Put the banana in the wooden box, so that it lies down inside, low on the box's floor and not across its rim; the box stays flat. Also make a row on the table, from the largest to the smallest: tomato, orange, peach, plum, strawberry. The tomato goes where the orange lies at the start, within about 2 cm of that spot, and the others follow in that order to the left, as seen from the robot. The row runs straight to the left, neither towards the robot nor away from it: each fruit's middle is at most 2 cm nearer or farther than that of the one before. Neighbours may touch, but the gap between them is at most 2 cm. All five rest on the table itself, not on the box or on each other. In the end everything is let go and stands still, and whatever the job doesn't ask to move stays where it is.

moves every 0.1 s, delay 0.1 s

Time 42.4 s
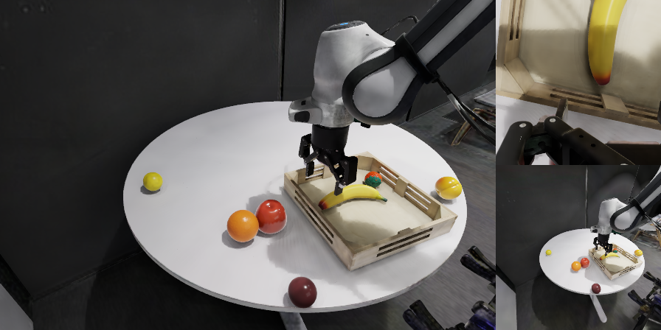C534 R548612390501600499556499417088e620473336

R555489499
R554490499
R554490499
R553491499
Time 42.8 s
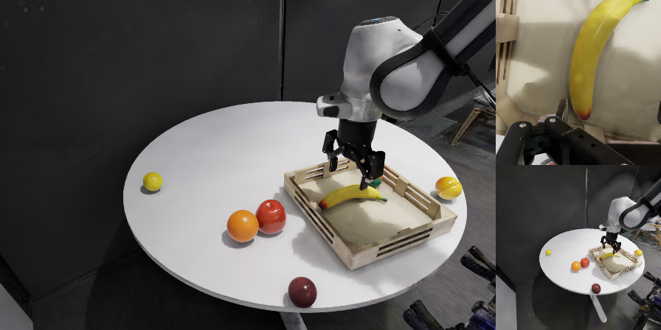C534 R563612393501600499556499417088e626469334

R553491499
R553492499
R553493500
R553493500
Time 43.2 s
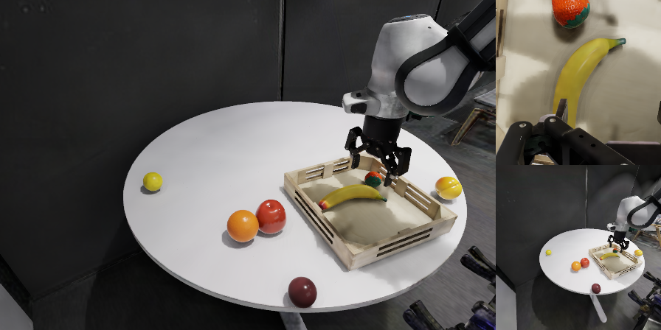C534 R577612395501600499556499417088e632466332

R552493501
R552493501
R553493502
R553494502
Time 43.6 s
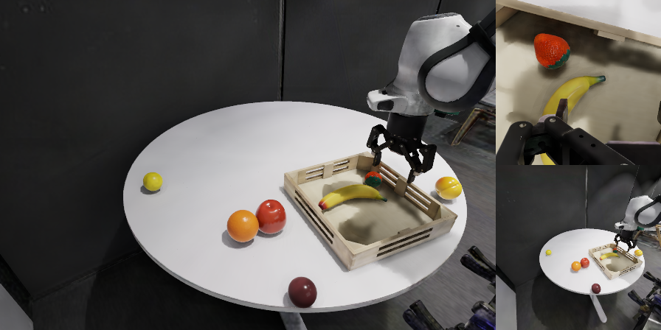C534 R591612398500600498556498417088e636464330

R553494502
R552494502
R551494501
R551494501
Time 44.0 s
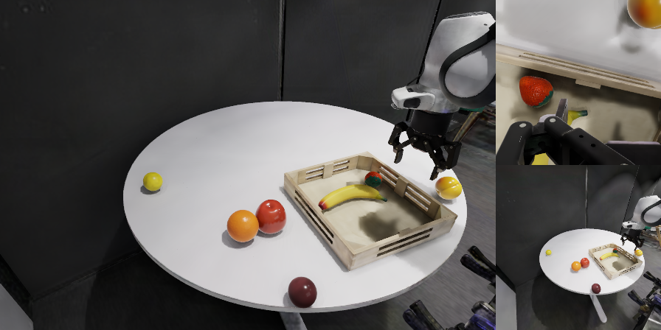C534 R606612401500600498556498417088e641463329

R550494501
R547495501
R542495500
R535495499
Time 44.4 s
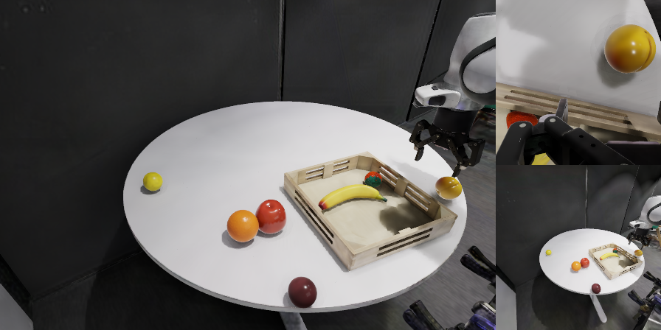C534 R619612404500600499556499417088e645463328

R523494496
R518496495
R516498495
R516499495
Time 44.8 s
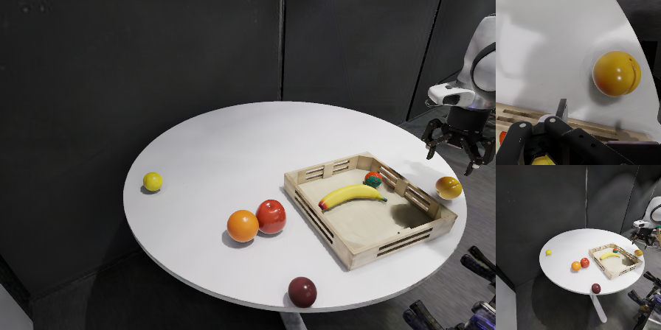C534 R625612405501600499556499417088e647463328

R516499495
R514500495
R510500495
R508502495
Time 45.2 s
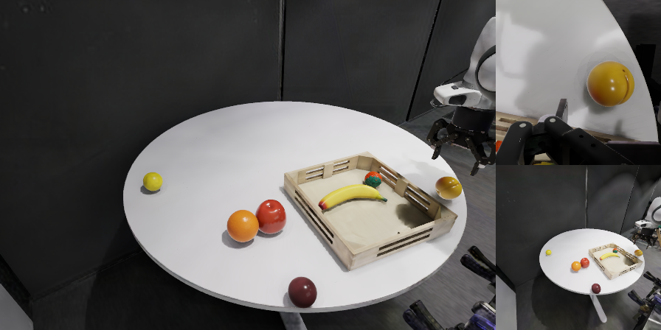C534 R629613405501600499556499417088e648463328

R507505495
R507507495
R506507495
R505505495
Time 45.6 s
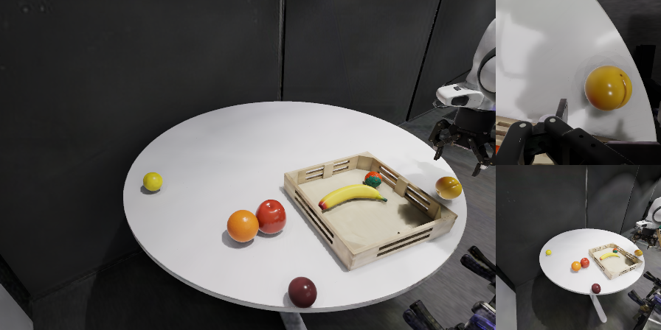C534 R630614405500600499556499417088e648464329

R503503495501497501500
R503501496501497500500
R503501495501497500500
R503501495
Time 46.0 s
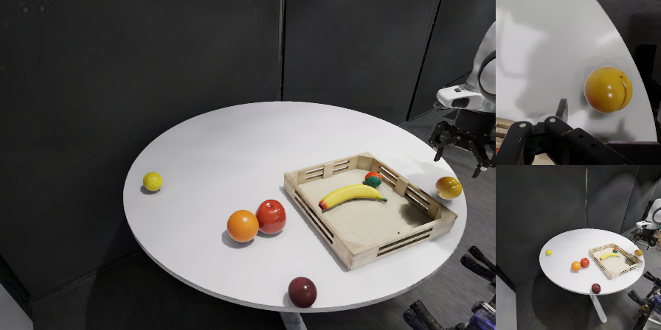C534 R630615405500600499556499417088e648464329

R503500495
R504499497
R503498498
R503497499
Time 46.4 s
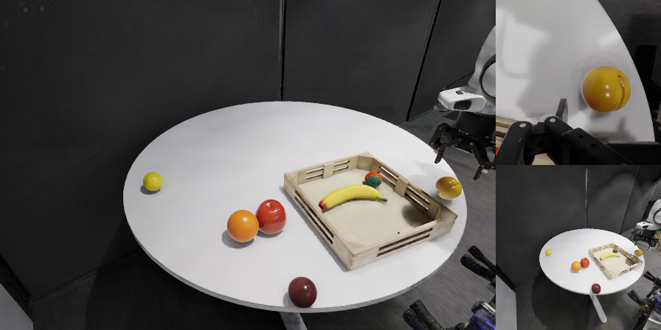C534 R631615404500600499558500418088e648464329

R502497499
R501497500
R500497500
R500498500
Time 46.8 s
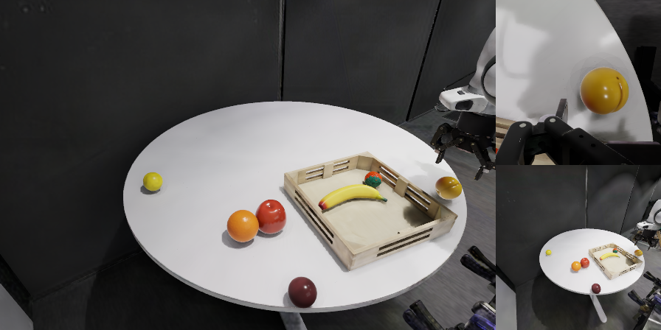C534 R631615404500600500558500419088e649464329

hold
hold
hold
hold
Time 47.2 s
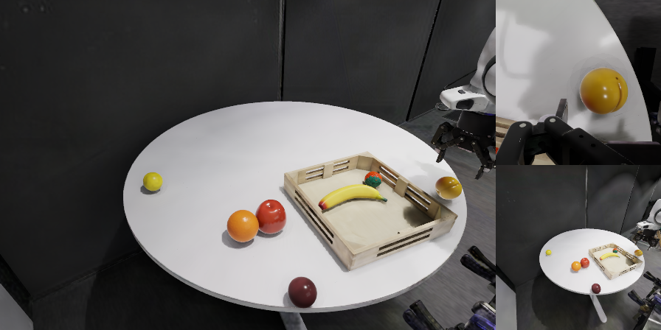C534 R631615404500600500558500419088e648464329

R498508499
R496515499
R496526499
R496533501
R495534502
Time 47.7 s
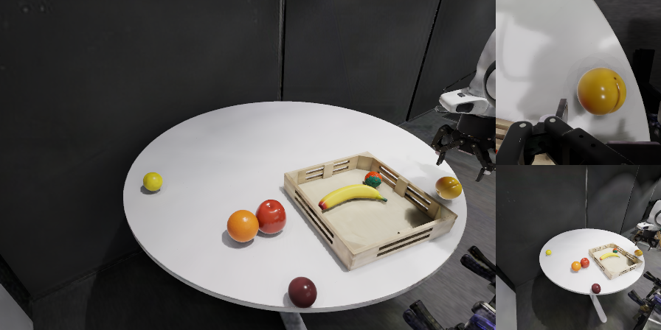C534 R631617403501600500559499420088e649465330

R495533503
R496530506
R496526508
R496523509
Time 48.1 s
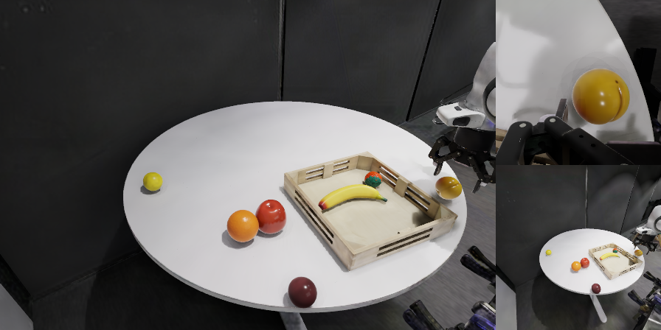C534 R631624401500600500559500420088e649468335

R497520509
R497519509
R497519509
R497520509
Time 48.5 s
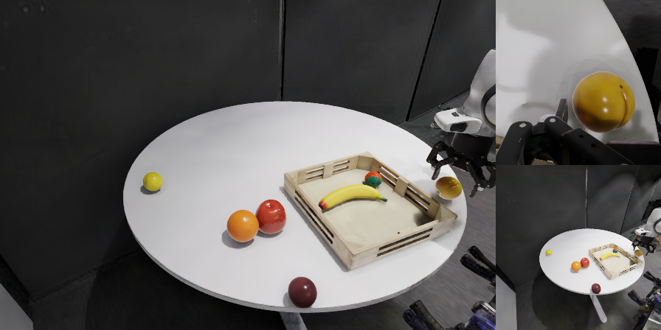C534 R631627401500600500559500419088e649470337

R497518508
R497516508
R498513508
R498511508
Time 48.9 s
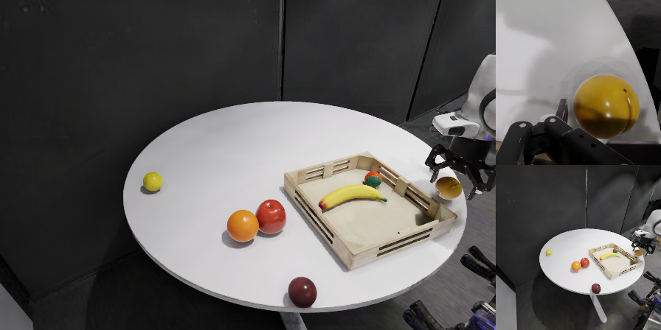C534 R631629401500600500559500419088e649471339

R498510508
R498510508500502500460
R498509506500502500460
R498507504500501500460
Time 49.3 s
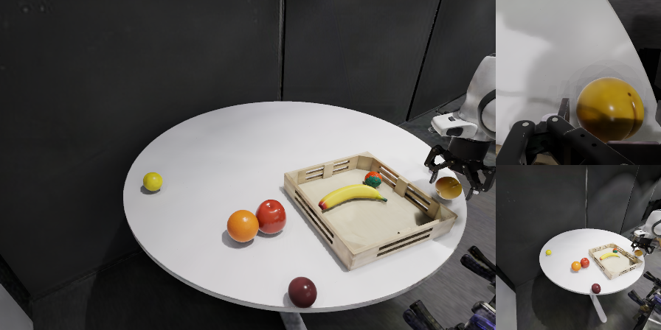C534 R630631403500600500558500419075e649472340

R499504502500501500460
R500501501500500500460
R500500500500500500460
R501500499500500500460
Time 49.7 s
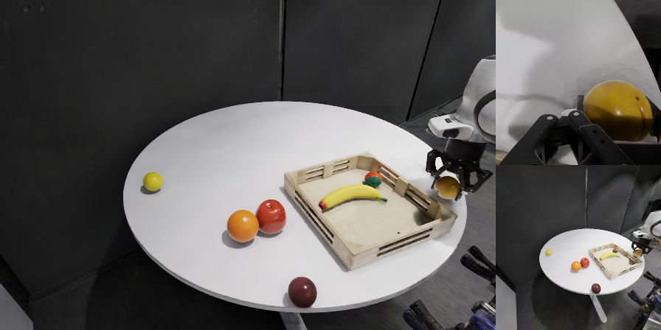C534 R630632404500600500558500418056e649473342

R501500498500500500460
R501500498500500500460
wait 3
R500492498
R499484498
R491468496
R483452493
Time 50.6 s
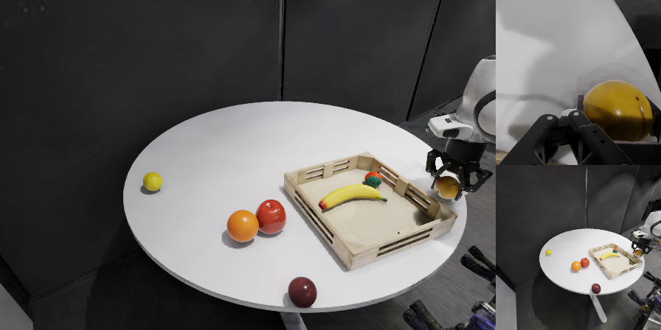C534 R629631404500600501558501418056e648472340

R472445488
R465445481
R462454476
R460463473497501499490
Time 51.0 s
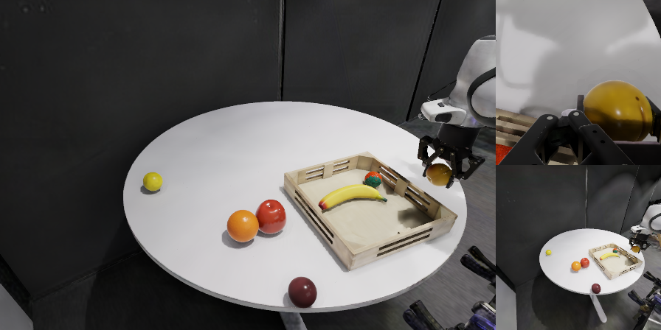C534 R619619405499600502558503419056e646467334

R460473473497501499490
R460479475497501499490
R459483476498501498490
R459484477498501498490
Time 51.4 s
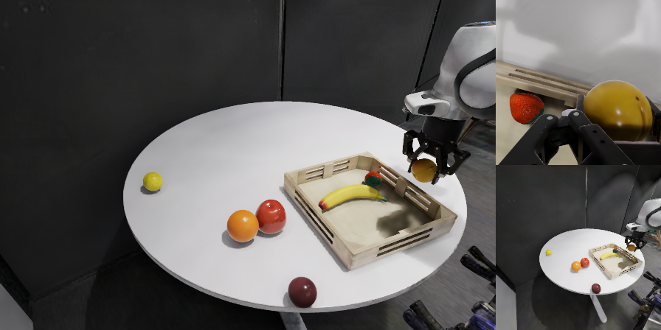C534 R605615400498600502559502419056e641464330

R459485477498501498490
R459484479498501498490
R460484481498501498490
R460484483498501498490
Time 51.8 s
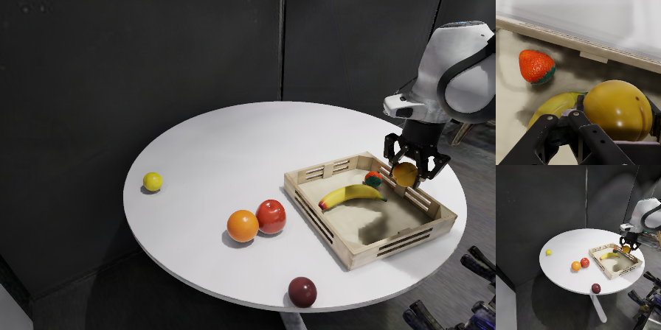C534 R592614395498600501559502419056e636464329

R459484484498501498490
R458484485498501498490
R457485485498501498490
R456486485498501498490
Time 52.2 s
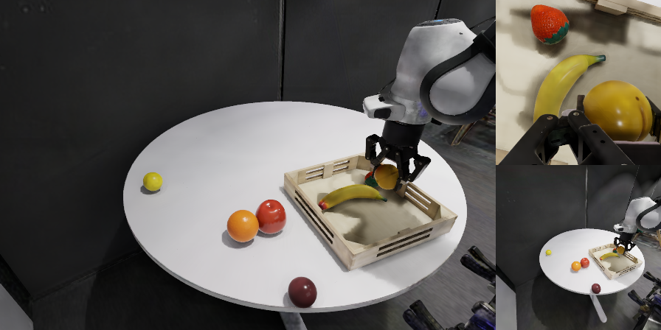C534 R579612391498600501559502419056e632464328

R456487485498501498490
R455489485498501498490
R455491486498501498490
R454492487498501498490
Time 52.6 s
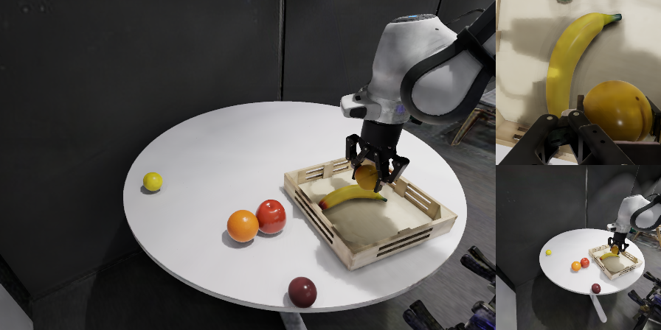C534 R565610387498600502558502419056e627464328

R454492487498500498490
R454492488
R455492488
R455492488498500498490
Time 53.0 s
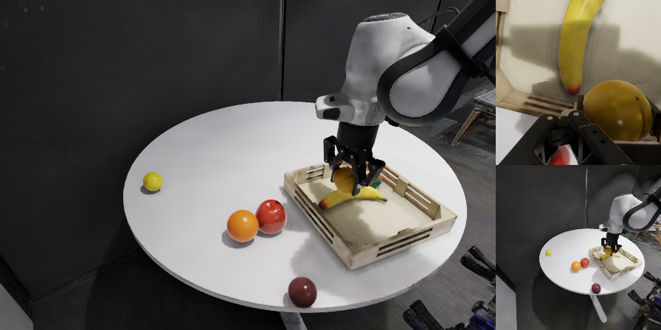C534 R552609383498600502558502418056e622466329

R455493488498500498490
R454492488498500498490
R453492488498500498490
R453492488498500497490
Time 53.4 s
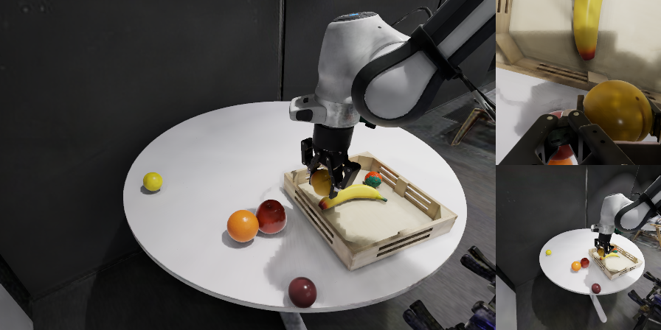C534 R538608380498600501558502418056e617469330

R453492488498500497490
R453492488
R453492488
R453492488
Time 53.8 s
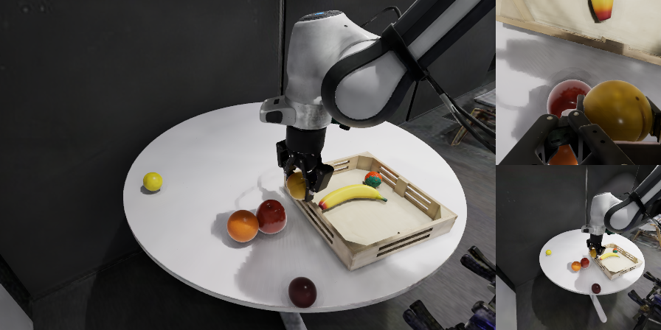C534 R525606376498600501558502418056e611473331

R453492488
R453492488
R453492488
R453492489
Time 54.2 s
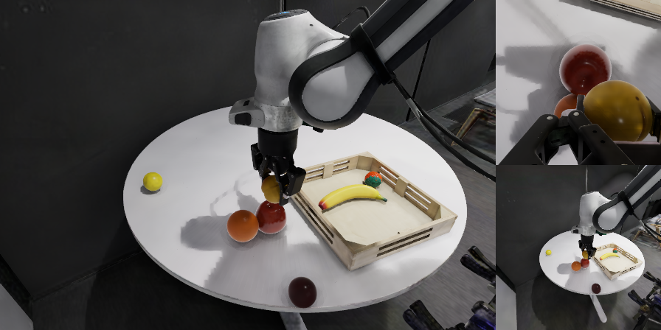C534 R511605373498600501558501418056e604477332

R453494489
R453496490
R454501490
R454506490
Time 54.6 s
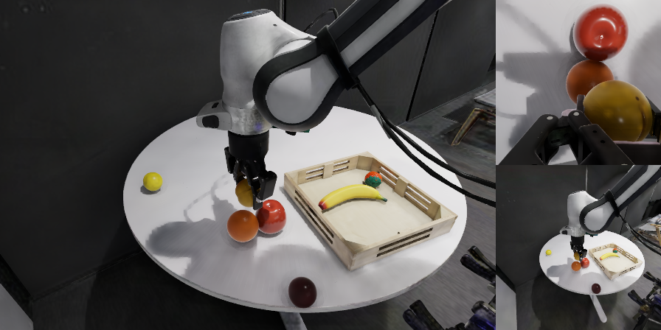C534 R497605369498600501558501418056e597483333

R457515491
R460521492
R466529494
R471533495
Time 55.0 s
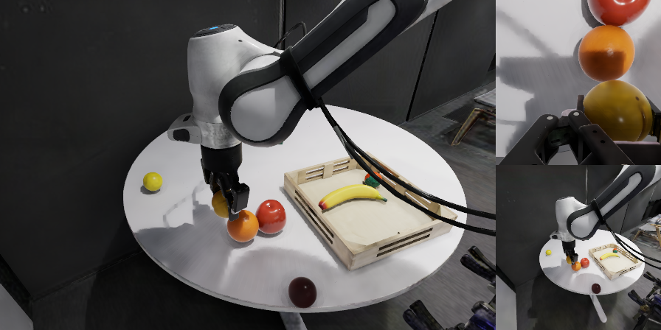C534 R486611366499600501558501419056e589493333

R478535497
R483532499
R486525500
R490519501
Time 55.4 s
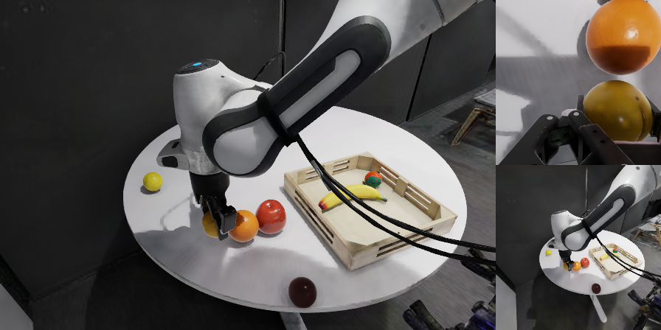C534 R482624365500600500558500419056e583502334

R492513502
R494509502
R494506502
R494504501
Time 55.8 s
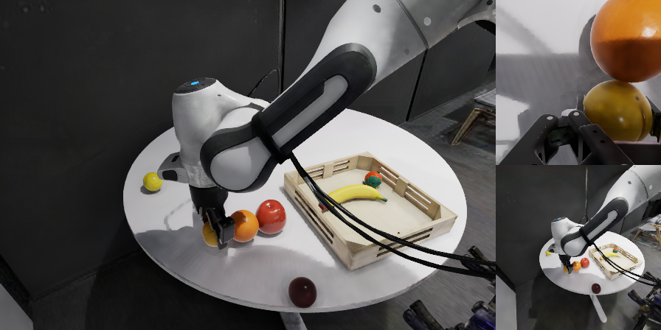C534 R482629365501600500558499418056e581507334

R495503501
R496502501
R497502501
R497501501
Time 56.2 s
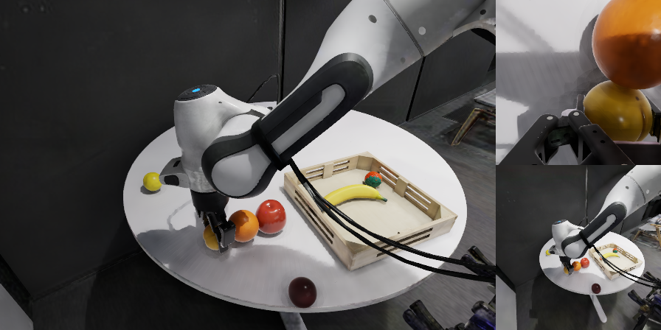C534 R482632366501600500558499418056e581509335

R497499501
R497499501
R497499500
R497499500
R497499500
R497499500
R497499500
R497499500
R498499499
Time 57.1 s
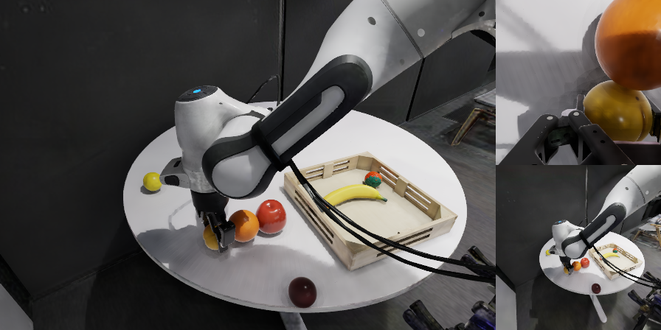C534 R481632366501600500558500418056e581509335

hold
hold
hold
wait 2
R501499499500500500532
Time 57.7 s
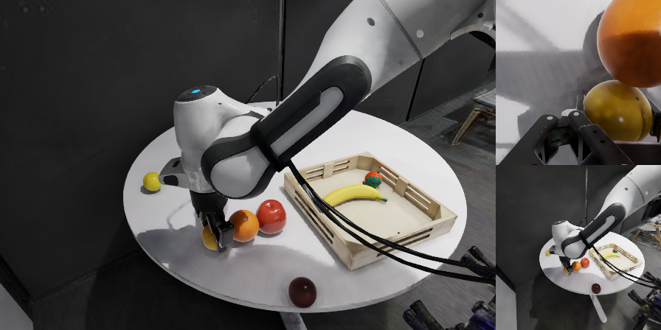C534 R481632366500600500558500418056e581509335

R501499500500500500532
R501499500500500500532
R501498500500500500524
R501490499500500500515
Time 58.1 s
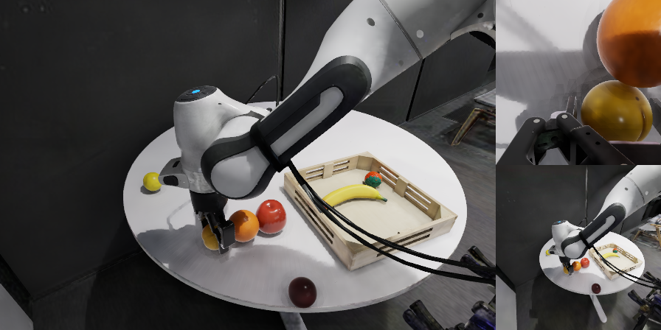C534 R481632366500600500558500418082e581509334

R501481499500500500506
R506465495
R512450491
R525448482
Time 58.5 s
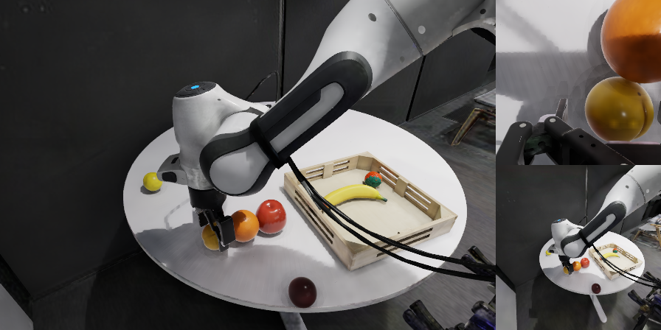C534 R479627367499600501558502418088e582506334

R539451474
R550465468498501497500
R555476466498501498500
R556485465
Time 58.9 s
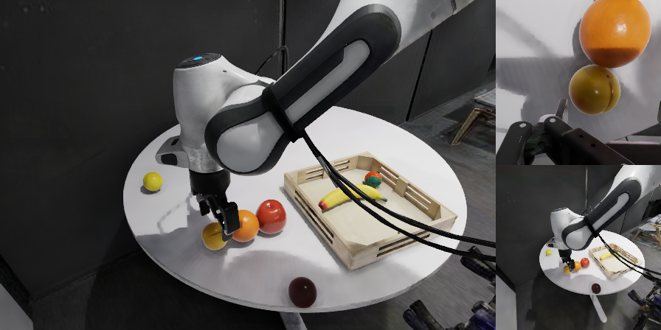C534 R485617361499600501559501419088e586495332

R556489465
R555490465
R554489465
R552487465
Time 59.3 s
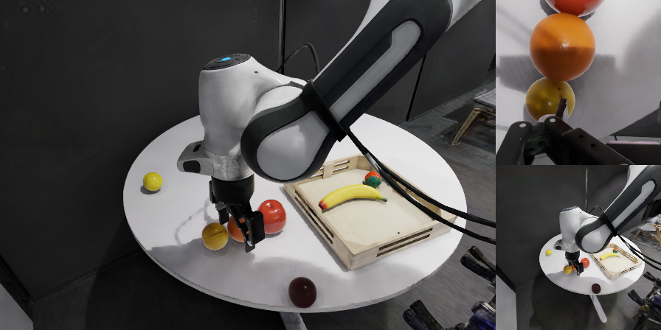C534 R497617352500600500559500419088e592485330

R552486465
R551486466
R551486467
R549487469
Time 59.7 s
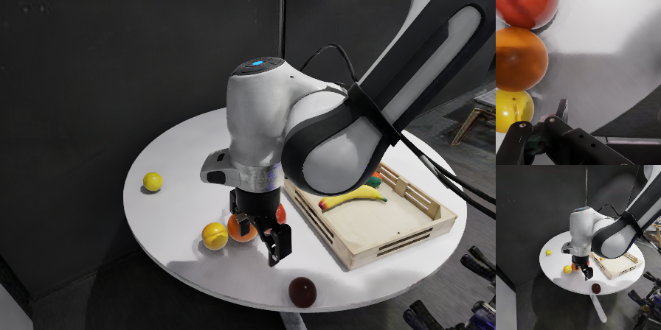C534 R507616344500600499559499419088e598478326

R545487472
R540488476
R534490479
R529492483
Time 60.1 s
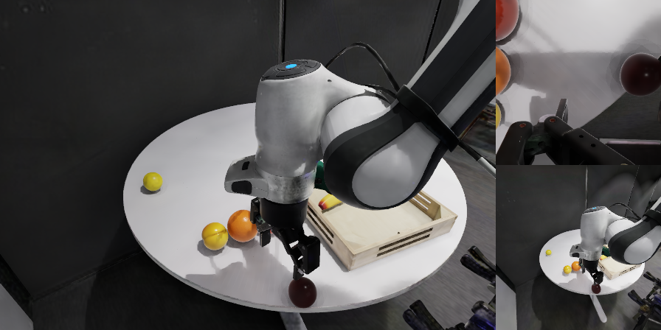C534 R517616337500600499559499419088e602472323

R524493485
R521494487
R518494489
R515495491
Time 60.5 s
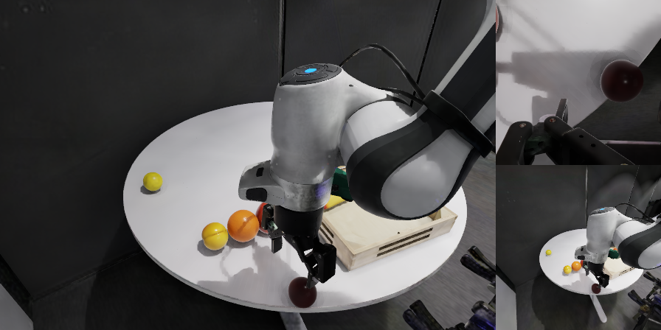C534 R521616334500600499559499419088e603470321

R514497492
R512499493
R511498495
R509496497
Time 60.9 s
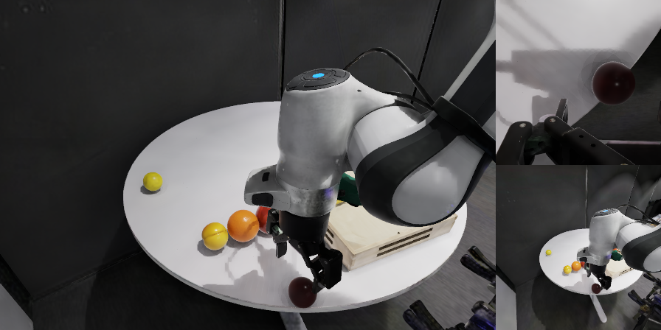C534 R522617332500600498558499419088e603470321

R508495498
R507495499
R507495499
R507495499
R507495499
R506494499
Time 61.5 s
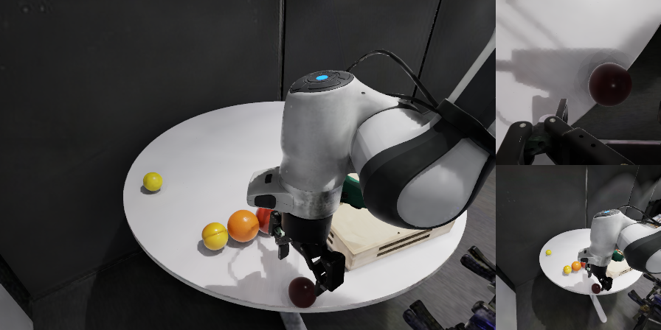C534 R523617332500600498558499418088e604469320

R504495499
R502497499
hold
hold
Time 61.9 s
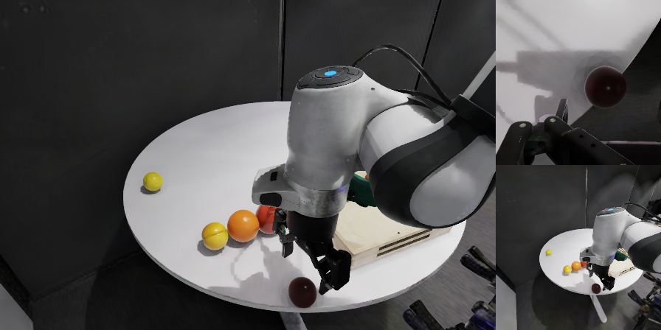C534 R525616332500600500558500418088e605468319

R498502500
R498502501
R498502500
R498502500
R498502500
R498502500
R498502500
R498502500
R498502500
R498502500
R498501500
R498501500
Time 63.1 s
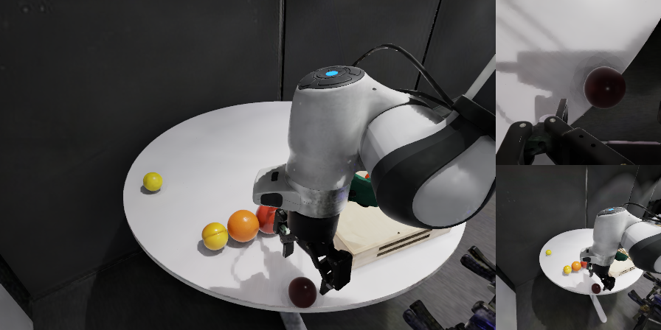C534 R525616332500600500558500418088e605468319

R498500501
hold
hold
hold
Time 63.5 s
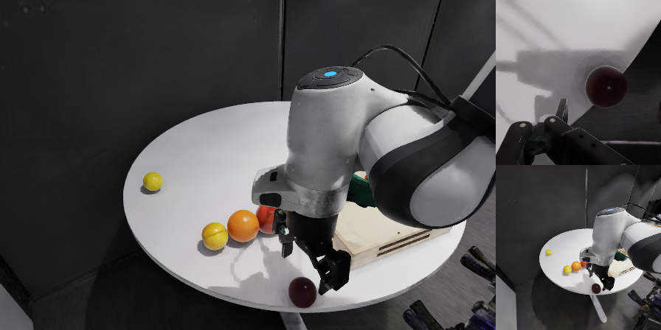C534 R524616332499600500558500418088e605468320

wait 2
R501507500
R502514500
R502524500
R501529501
R500528501
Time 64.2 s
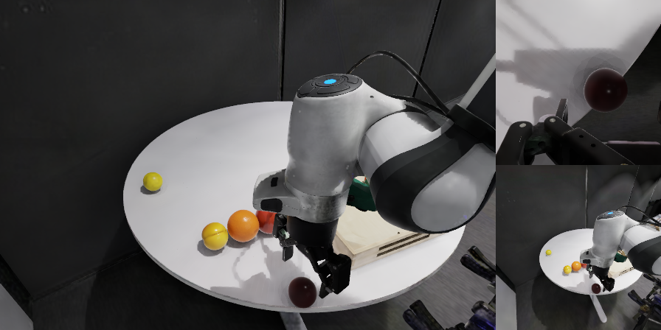C534 R525621332500600499558500419088e603470321

R498525501
R497521501
R496517501
R497514501
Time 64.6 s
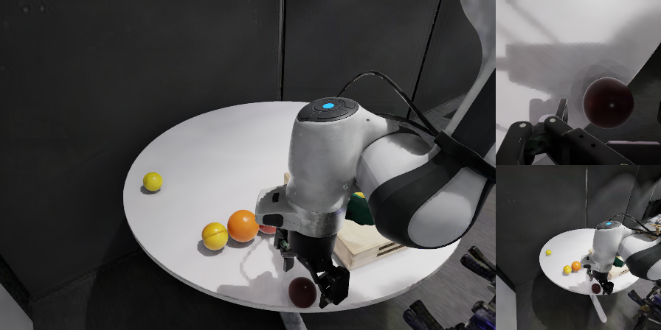C534 R525627332500600498558499419088e600474324

R497511501
R498510502
R498510502
R499511502
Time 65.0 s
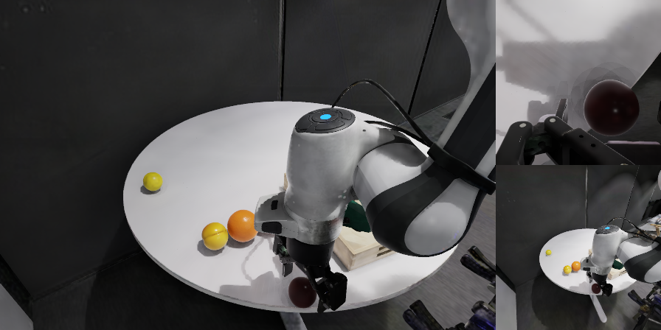C534 R525630332500600498558499419088e598476325

R499509502
R499506501
R498503502
R498502502
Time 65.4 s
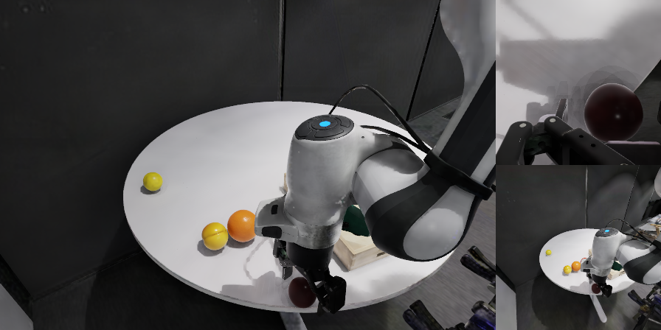C534 R525632332500600498558499419088e597478326

R499501502502501500460
R499501502502501500460
R500501501502501500460
R500500501501500500460
